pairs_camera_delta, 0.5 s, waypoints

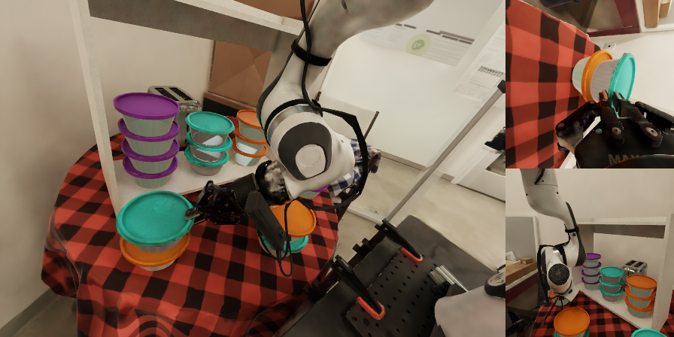R -130 105 461, -91 40 15, -40 -70 -60, 14. Camera 494, 24 -80 -56

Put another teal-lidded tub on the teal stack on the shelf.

position x=+108 y=-178 z=+3 rotation rx=-3.2 ry=+11.1 rz=+8.3 grip=-14
